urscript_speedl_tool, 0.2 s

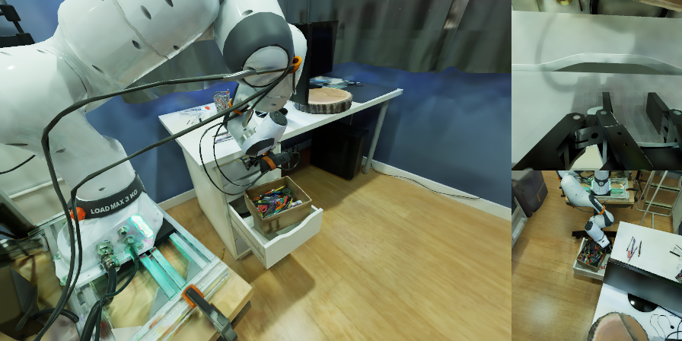R -55 531 809, -34 82 45, -80 0 -60, 39. Camera 431, -4 57 82, 100 7 0

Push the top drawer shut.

speedl(in_tool([0.029, 0.008, -0.098, -0.01, 0.15, 0.01]), a=5)
rq_move(23)
